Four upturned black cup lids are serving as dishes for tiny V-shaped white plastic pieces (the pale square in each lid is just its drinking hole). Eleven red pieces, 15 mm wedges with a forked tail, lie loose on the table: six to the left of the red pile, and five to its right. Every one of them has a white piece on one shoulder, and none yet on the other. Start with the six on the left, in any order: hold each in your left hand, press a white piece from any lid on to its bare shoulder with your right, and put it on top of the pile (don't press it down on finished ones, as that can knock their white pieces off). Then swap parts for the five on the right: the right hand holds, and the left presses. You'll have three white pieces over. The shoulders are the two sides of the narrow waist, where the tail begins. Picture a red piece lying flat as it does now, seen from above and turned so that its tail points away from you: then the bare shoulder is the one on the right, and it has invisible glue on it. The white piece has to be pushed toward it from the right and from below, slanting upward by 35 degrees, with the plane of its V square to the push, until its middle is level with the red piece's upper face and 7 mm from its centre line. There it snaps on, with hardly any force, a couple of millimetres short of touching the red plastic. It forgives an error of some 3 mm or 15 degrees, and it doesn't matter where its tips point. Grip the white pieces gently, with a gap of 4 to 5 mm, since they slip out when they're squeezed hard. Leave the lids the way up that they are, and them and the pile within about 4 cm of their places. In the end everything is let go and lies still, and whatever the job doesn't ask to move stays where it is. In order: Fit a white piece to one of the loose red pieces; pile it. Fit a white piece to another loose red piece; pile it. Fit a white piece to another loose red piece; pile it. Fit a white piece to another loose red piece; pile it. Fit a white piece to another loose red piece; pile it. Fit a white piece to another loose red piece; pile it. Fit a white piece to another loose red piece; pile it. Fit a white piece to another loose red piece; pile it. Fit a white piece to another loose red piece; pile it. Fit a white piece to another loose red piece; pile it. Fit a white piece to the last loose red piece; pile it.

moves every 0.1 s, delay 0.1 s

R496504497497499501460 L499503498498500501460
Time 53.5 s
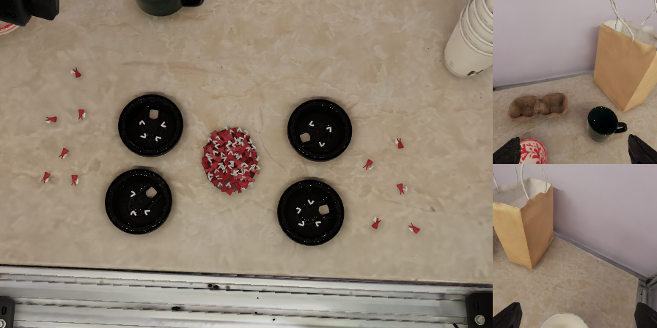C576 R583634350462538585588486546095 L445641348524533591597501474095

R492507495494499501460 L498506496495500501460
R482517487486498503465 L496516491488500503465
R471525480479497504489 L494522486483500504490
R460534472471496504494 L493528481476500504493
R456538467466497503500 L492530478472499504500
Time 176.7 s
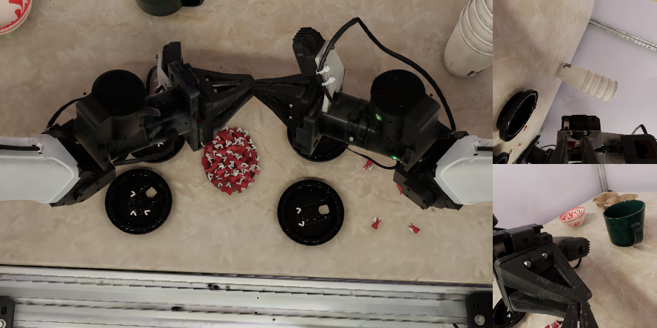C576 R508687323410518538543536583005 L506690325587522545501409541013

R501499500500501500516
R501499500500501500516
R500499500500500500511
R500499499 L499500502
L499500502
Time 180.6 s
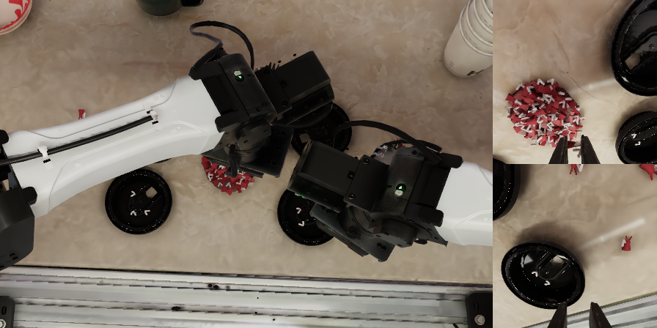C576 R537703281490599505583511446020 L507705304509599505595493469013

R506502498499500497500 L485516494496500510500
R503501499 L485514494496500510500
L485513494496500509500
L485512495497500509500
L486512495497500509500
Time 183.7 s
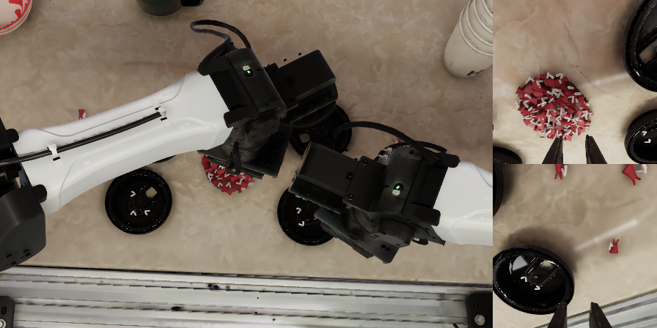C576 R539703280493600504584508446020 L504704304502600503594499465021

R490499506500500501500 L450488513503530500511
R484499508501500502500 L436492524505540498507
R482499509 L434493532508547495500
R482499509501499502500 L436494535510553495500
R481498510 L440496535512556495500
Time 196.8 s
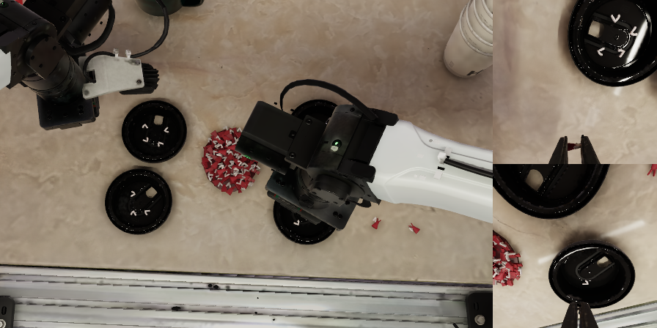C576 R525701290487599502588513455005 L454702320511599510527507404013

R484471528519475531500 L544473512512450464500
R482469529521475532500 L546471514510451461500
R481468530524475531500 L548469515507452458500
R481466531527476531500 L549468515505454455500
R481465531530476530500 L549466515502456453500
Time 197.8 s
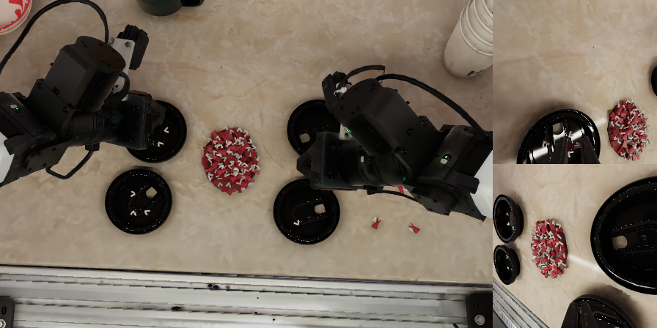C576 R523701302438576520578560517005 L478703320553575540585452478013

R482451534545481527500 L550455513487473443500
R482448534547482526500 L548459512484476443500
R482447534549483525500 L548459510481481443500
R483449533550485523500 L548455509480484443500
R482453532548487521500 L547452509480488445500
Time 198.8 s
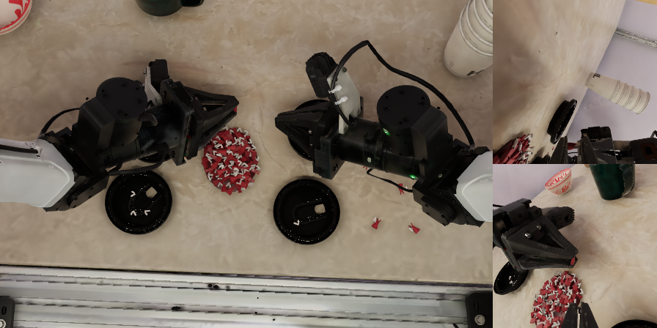C576 R516698316413535535549544575005 L502702323583535543513412545013

R488453516518499512500 L515455506506500485500
R490456514515499511500 L512461504507501488500
R493461513513500510500 L511464504507501490500
R494463512512500509500 L510465504507501491500
R494463512512500508500 L510465504507501491500
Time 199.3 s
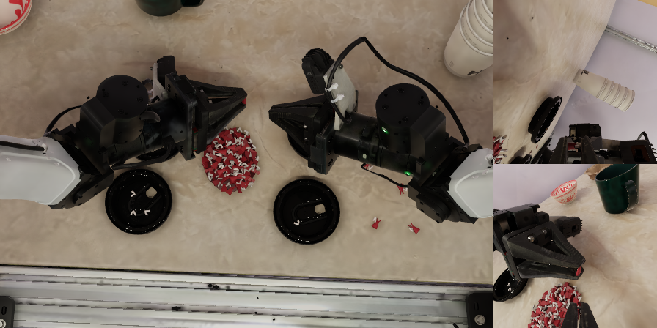C576 R514696317412531536547542578005 L504699324585530544508412546013

R494463512512500508500 L509468503507501492500
R495466510511500508500 L506474501505501493500
R497472507509500507500 L502481500504500496500
R500480504506500505500 L500486500502500497500
R501487503503500503500 L500490500
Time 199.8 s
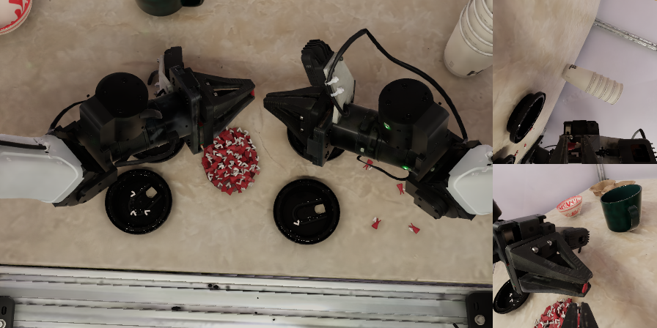C576 R512688320410522538544537582005 L506692325587522544502409542013

R501494501 L500495500
hold
R500503499 L499503500
R500504499 L499503500
R500504500 L499503500
R500504500 L499503500
R500504500 L499503500
R500504500 L499503500
R500504500 L499503500
R500504500 L499503500
R500504500 L499503500
R500504500 L499503500
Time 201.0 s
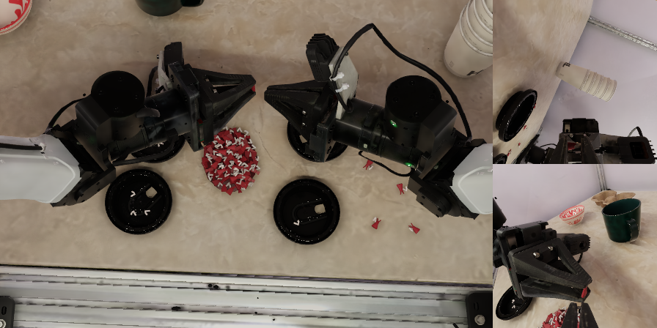C576 R512686320410520539543536583005 L506690325587520545501409541013

R499504501 L499503500
R498503502 L500502500
R498503502
R498505502
R498507501
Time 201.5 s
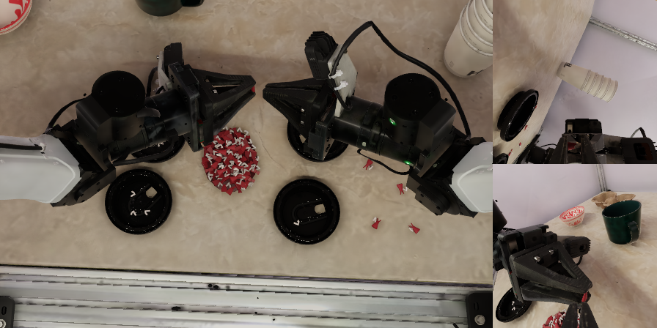C576 R512685321410519539543536583005 L506691325587521544501409541013

R498508501
R498507501
R497507501
R497507501
R497507500
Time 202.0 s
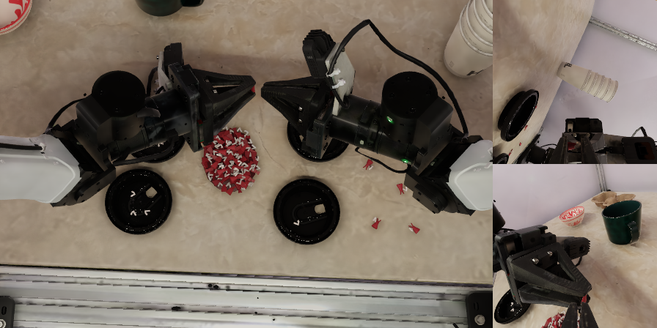C576 R511686321410519539543536583005 L506691325587521544501409541013

R498506499
R499506499
R499506499
R499506499
R499505499
R499503500
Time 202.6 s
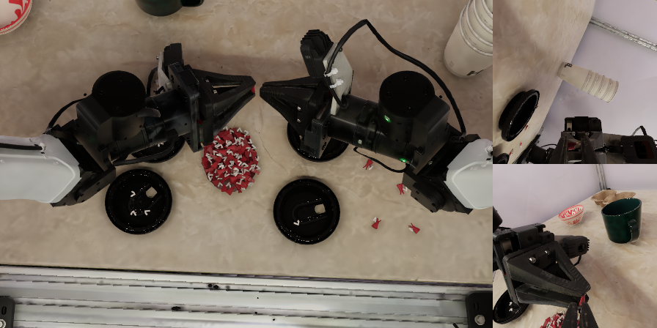C576 R511687322410520538543536582005 L506691325587521544501409541013

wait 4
R500500499
R499500499
hold
R498500499
R498500499
R498500499
R497500500
R497499500
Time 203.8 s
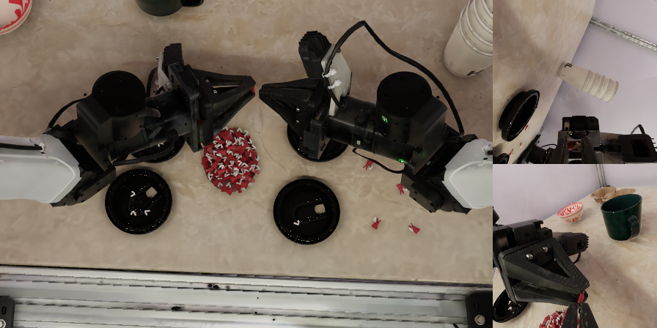C576 R511688321410521538544537582005 L506691325587521544501409541013

R497498501
hold
R499500501
R499500501
R498500501
R497500501
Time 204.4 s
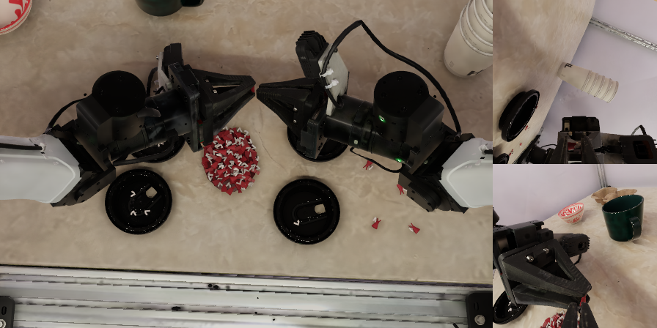C576 R510688322410521538543537582005 L506691325587521545501409541013

R497500501
R496500501
R496500501
R495500501
R496500500
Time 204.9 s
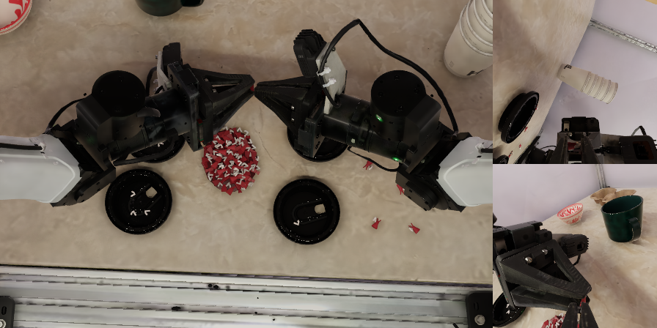C576 R509688322410521539544536582005 L506691325586522545501409541013

R498501500
hold
hold
R500501500500500500512
R500501500500500500512
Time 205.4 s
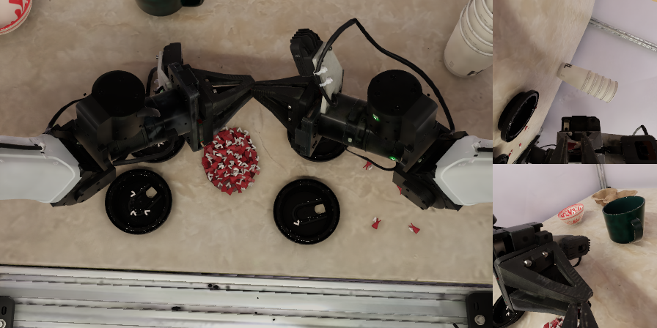C576 R508688322410520539544536582008 L506691325587521545501409541013

R500501500500500500509
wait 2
L499502501
R502498498 L499502501
R505497497
R514497493501500497500
R524498489502500494500 L499502500500499502500
R535502484504500485500 L499503499498499505500
R540505483507499478500 L499504497497499508500
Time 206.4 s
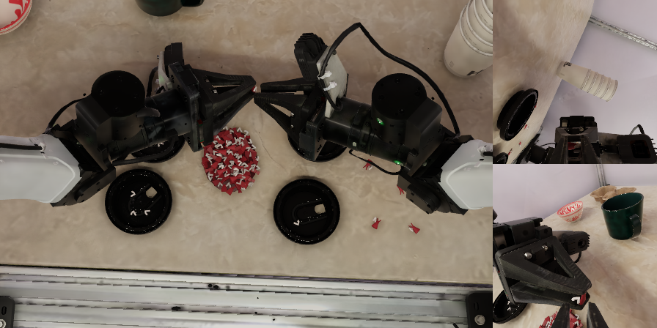C576 R511687319411523538544535583017 L506691324587521544501409541013

R545515483510497468500 L498505495494500514500
R550528483510496459500 L497501494493500519500
R554540480509493452516 L497499493493500523500
R557546478507490449516 L495503491492501526500
R558545477506486448510 L492514488491502529500
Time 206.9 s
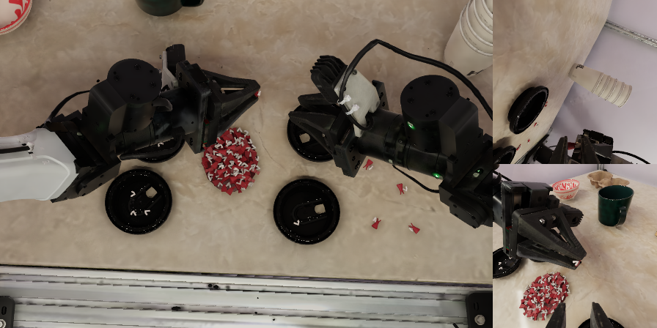C576 R524688313421548539547506588032 L508689323583538541516413547013

R557539478505483449500 L488523486489502532500
R558534477504480450500 L485524485489503534500
R560532475502477450500 L484521484489504534500
R561531473499473451500 L483518483490505533500
R562529472497471452500 L481520482489505534500
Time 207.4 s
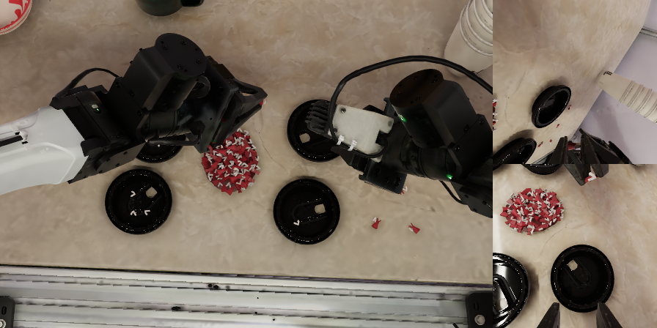C576 R539696307450581529523480595032 L509690320569564534542427554013

R560530472493470455500 L479527480489506536500
R559533471490471458500 L478533480488507537500
R552531473488476465500 L475535479487508538500
R544526477488481471500 L474533478487508538500
R533519482490488480500 L473528478487509538500
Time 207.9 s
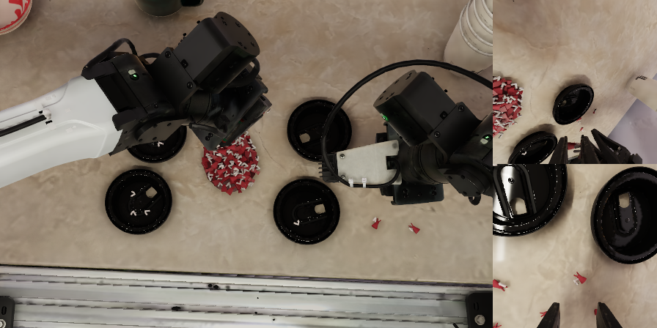C576 R552706300481597512485485598032 L510693317547585523566449555013

R524513487491492486500 L472525477488510538500
R519509489493496490500 L470524477488510536500
R517507490493497492500 L468524478488509535500
R515504492494498493500 L467526479489508531500
R514503492495499494500 L467528481489506527500
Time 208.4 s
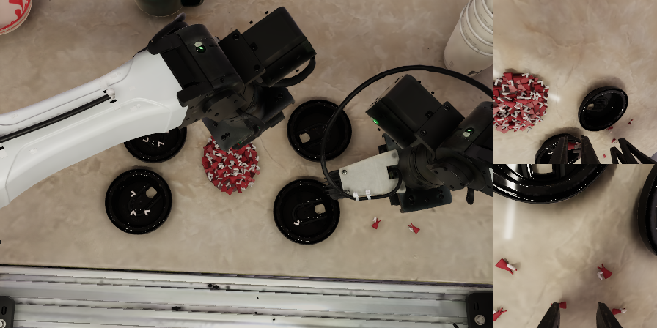C576 R555709299489599507478490597032 L510697314522597512582475551013

R514502493495499495500 L468531483490505523500
R514502492495500495500 L471531486491503520500
R514502492495499495500 L475527489493503516500
R514502491495499495500 L478523490494502514500
R512501492496499495500 L480516491495502511500
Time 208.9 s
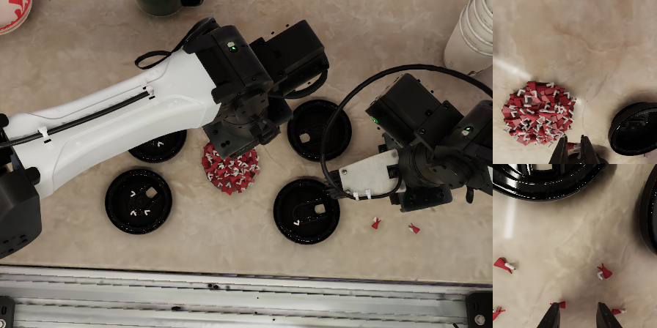C576 R556710299490599507478491597032 L506706311508600505586491550013

R509501494496500496500 L481512492496502510500
R506501496498500498500 L482511492496502510500
R503500498 L482511492496502510500
L482511492496502510500
L483509493497502509500
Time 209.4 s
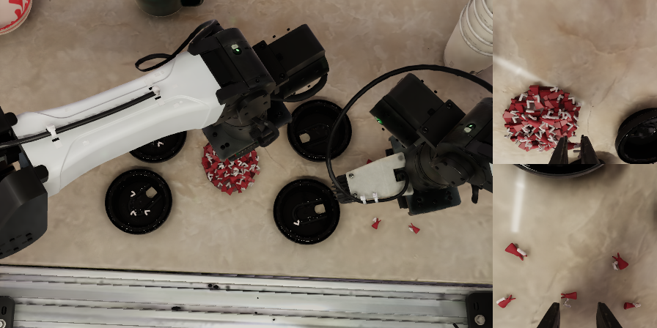C576 R558710297493600503477495597032 L505707311506600504586493550013

L483507493497502509500
L483506493497502509500
L484506493497501508500
L488505494497501506500
L492502496498501504500
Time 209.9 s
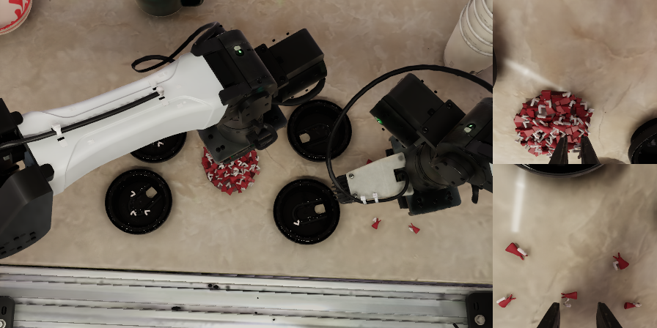C576 R558710297493600503477495597032 L502709310500600502587499549013

L496501498
hold
hold
L502499501
L502498501
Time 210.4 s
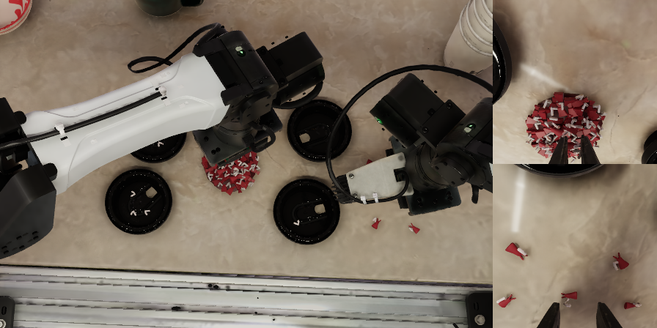C576 R558710297493600504477495597032 L500709309498600501588502548013

L502499501
hold
hold
hold
L501500500500499499508
L501500500501499499508
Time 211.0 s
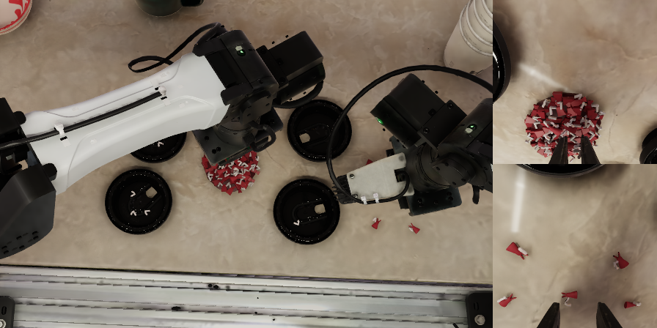C576 R558710297493600503477495597032 L501709309498600501588502548014

L501500500501499499506
hold
hold
hold
L498497499
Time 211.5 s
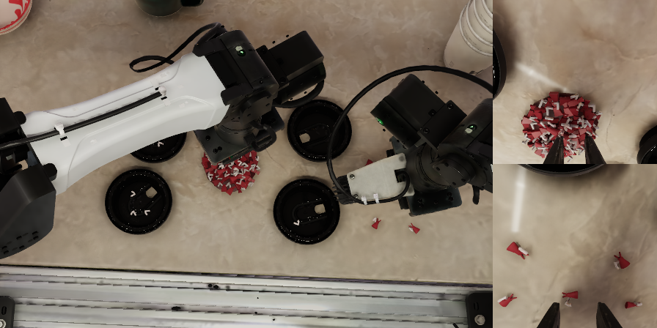C576 R558710297493600503477495597032 L501710310499600501588501548020

R500501500499500499500 L498494499
R501502499 L499486500
R501502499 L499480500
R501503500498500498500 L496478501500505499500
R501503499 L493477502501510499500
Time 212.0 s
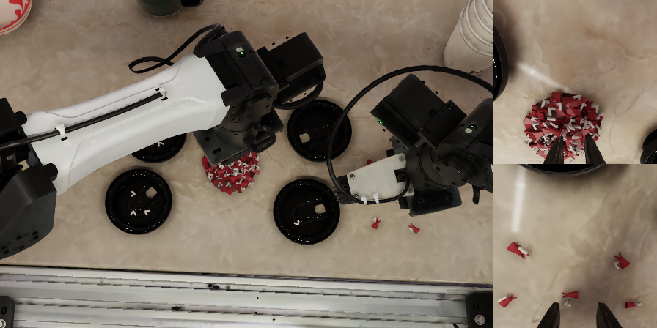C576 R558710297493600503477495597032 L501709309498600501588501548020

R501504499 L483480503502524498500
R500504500 L475481505503536497500
R501504500498500498500 L467482506505548496500
R501505499498500497500 L466482513507556494500
R501505499498500497500 L466485517508561494500
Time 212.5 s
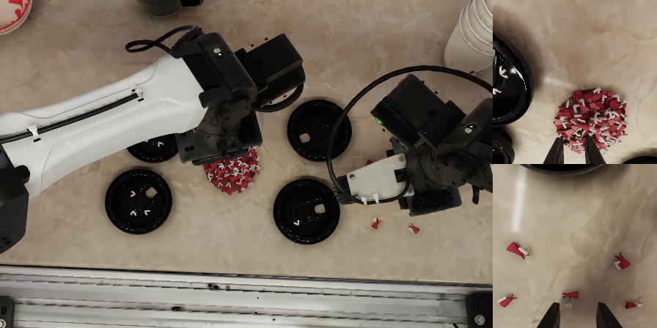C576 R558710297494600503477496597032 L491707308498600501599502511020

R501504500 L468487518509565494500
R500502500 L470489517510567495500
R500502500 L469491517511568495500
R500502500 L472493515510564496500
R500503500 L474495515510560497500
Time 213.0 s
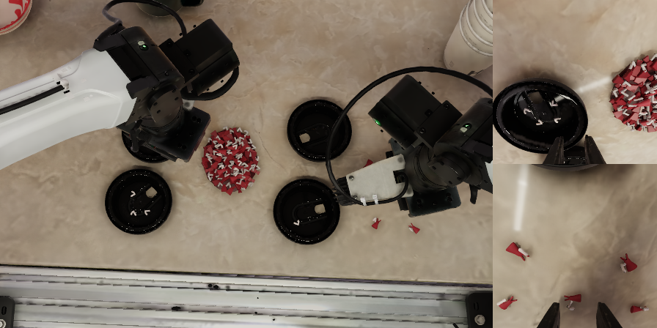C576 R559711296495600502477497597032 L477706311503600504582500442020

R500503500498500499500 L483499513507547498500
R500504500 L488503510505537499500
R500504500 L495503508503523499500
R500503500 L497503506502514499500
R500503501 L499501506501508499500
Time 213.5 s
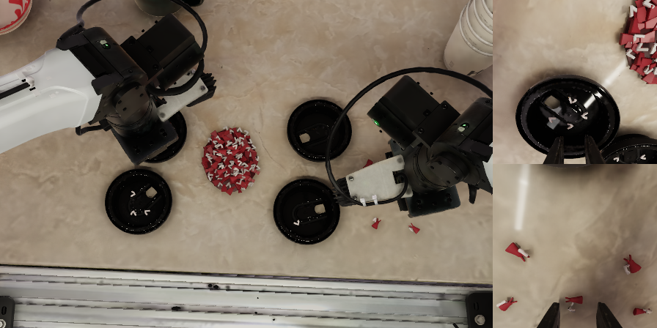C576 R559712296496600501477498597032 L472709312505600505552502414020

R500504501 L499501505501504499500
R500503501 L499501505
R500503501 L499501505
R500503500 L498501504
R500503500 L498501504
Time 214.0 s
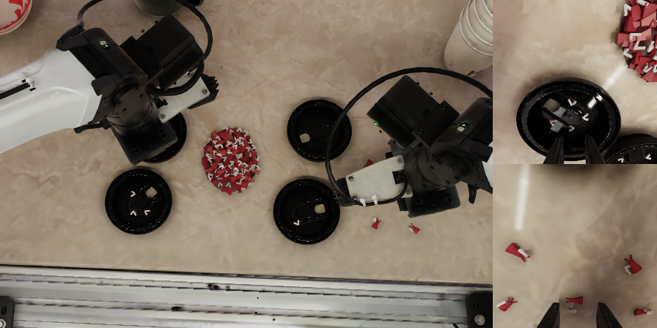C576 R559712296496600501477498597032 L472709312506600506549502413020

R500503501 L498501504
L498501503
L499501502
hold
hold
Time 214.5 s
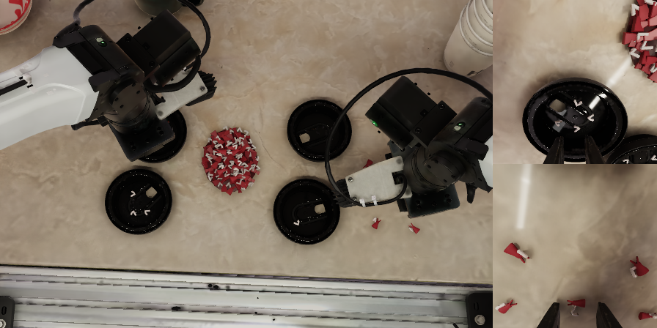C576 R559713296497600500477500597032 L471709314506600506549503413020

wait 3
L500502499499499501500
L499504498498498501500
L499506497497498502500
L499507497497497502500
L498509496496497503500
L499508496496497503500
L499507497497496502500
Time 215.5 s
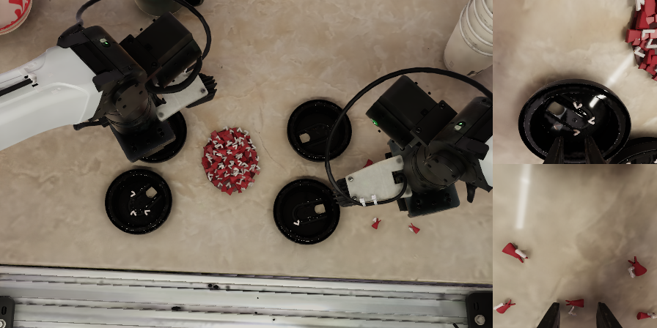C576 R559713296497600500477499597032 L471711313504600505548502413020

L500506498497496502500
L501505498498496501500
L500506498498497501500
L501504499499497500500
L501503498499497501500
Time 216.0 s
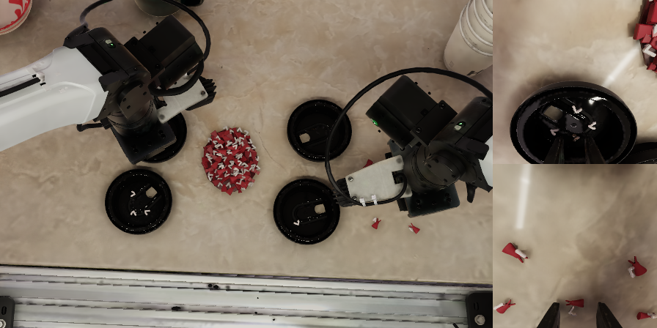C576 R559713296497600500477499597032 L471713313503600503549502413020

L500503498498497501500
L500503498498497501500
L500503498498497501500
L501502498
hold
L502499500
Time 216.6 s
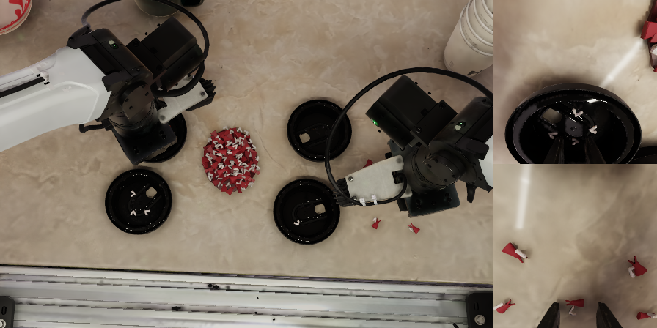C576 R559713296497600500477499597032 L470714313502600502552501414020

L502498500
L502498500
L502498500
L502498500
hold
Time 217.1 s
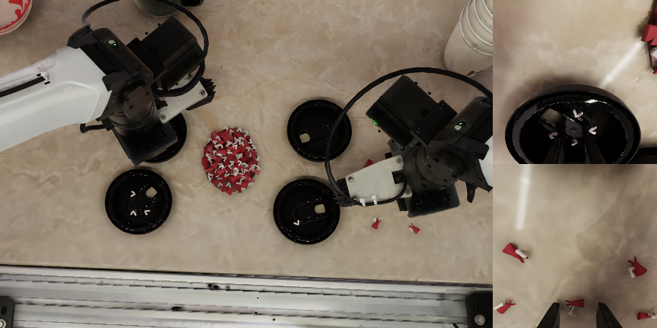C576 R559713296497600500477499597032 L471714313502600502552501415020

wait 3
R501503499499500498500 L499503500
R502506498498500497500 L498505499499501501500
R502507497497500497500 L498508498
R502507497498500497500 L498510498498501502500
R501504498 L498508498
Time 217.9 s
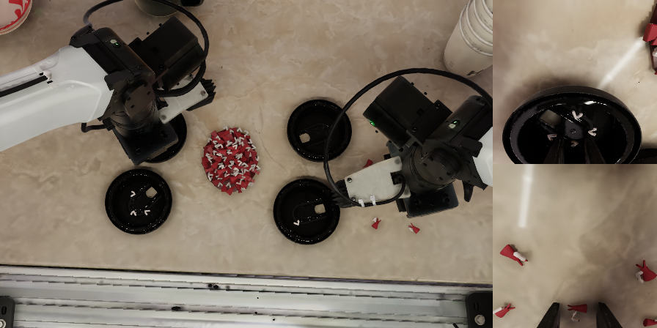C576 R559714296498600498477502597032 L471714313502600502552500415020

R502504498 L498507498
R502504498 L498507498
R502504498 L498507498
R502504498499500498495 L498507498
R502504498499500498495 L498507498
R502504498499500498493 L498507498
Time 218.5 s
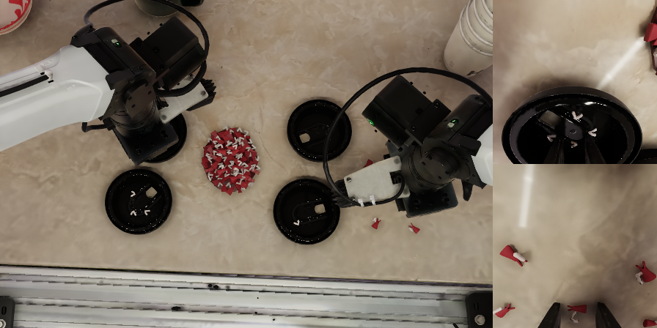C576 R559714296499600498477502597028 L471714313501600501552500415020

R503504497 L498507498
R503504497499500498485 L498507498499500501486
R504504497499501498487 L498507497499500501486
R504504497499501498491 L497507497499500502492
R504504497 L497507497
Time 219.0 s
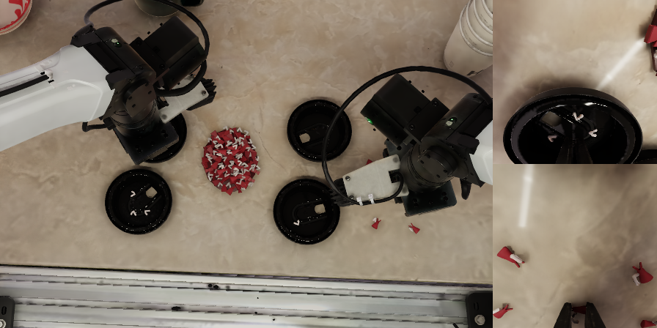C576 R559714296499600498477502597014 L471714313501600502552501415005

R504504497 L497507497
R504504497 L496507497
R504494498500501499500 L497497498499500501500
R503485499500501500500 L498486499500500500500
R502466499 L498468499
R501448499 L499451499
R495442503503500504500 L501445501502499497500
R493446504505500506500 L503445502504497494500
R486465505506500511500 L504455501506493487500
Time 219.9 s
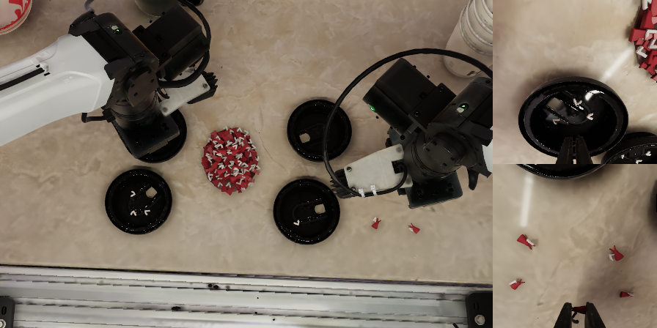C576 R557702298497600500477499597013 L471707313500600500552500415005

R476478508507500515500 L507461503509489481500
R460483517511499524500 L513465508511483472500
R445483525515498531500 L516469512513479466500
R437482528517496536500 L523469518514478460500
R432480530518495538500 L529467521515479457500
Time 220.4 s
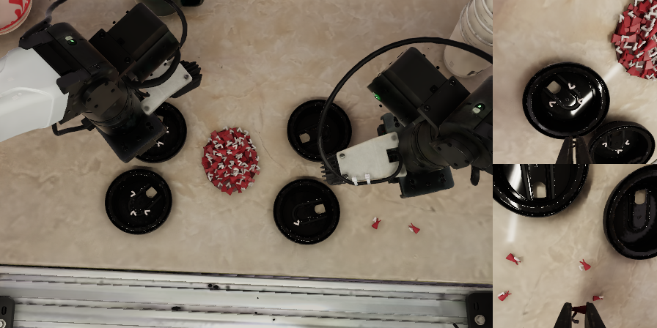C576 R548701303479597508478487597013 L471703311521598506565491424005

R428477532520494540500 L533463524515481455500
R425475533521493541500 L535460527515483454500
R423474533521491541500 L535458527515485453500
R423474533521490541500 L534455527515487452500
R423470533523489541500 L535452527515490452500
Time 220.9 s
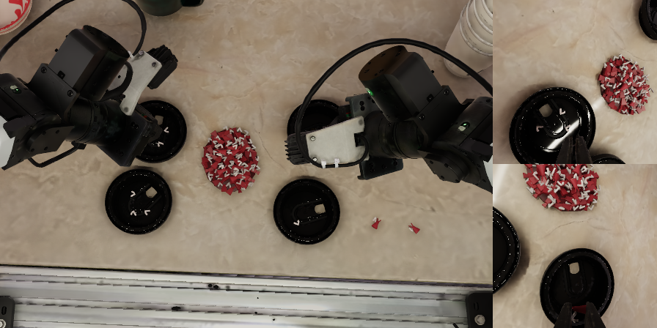C576 R528702313445580523481462590013 L476704313555581521571467438005

R423464533524489542500 L535447527515492451500
R425460531524488541500 L537445528515495454500
R428457528524488539500 L537448527515497457500
R439455522521490533500 L536455525513499466500
R447449519519492529500 L532460522512499472500
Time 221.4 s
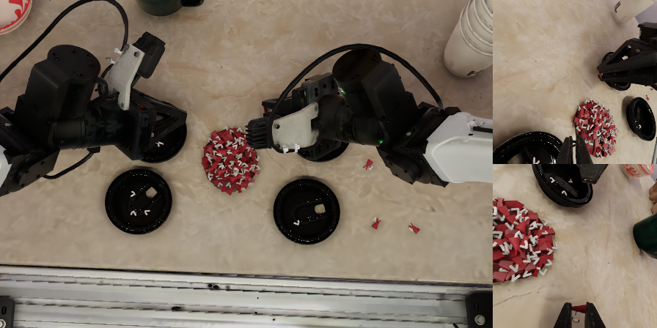C576 R509708323421555528488442581013 L486701319581551530558442442005

R459445514516494523500 L525460517511500479500
R470449509512496518500 L520460514511500484500
R479457505509497514500 L515461511510500488500
R484465502506497511500 L513463509509500490500
R486468501505497510500 L512466508509501491500
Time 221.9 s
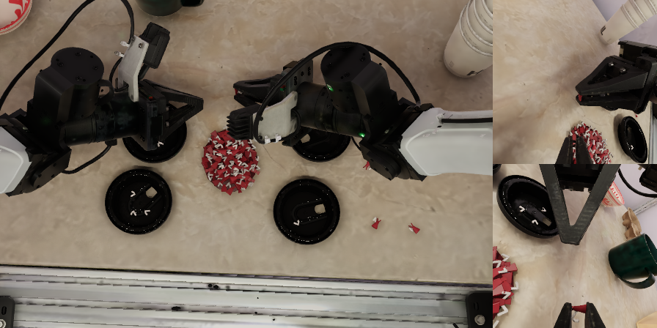C576 R502702327414542530494433574013 L490699322585541533553438442005

R486470501505497509500 L511467508508501491500
R487470501505498509500 L510468508508501492500
R488473501505498508500 L510468508508500492500
R492480500503499506500 L509470507508500493500
R496486500502499503500 L506476504506500494500
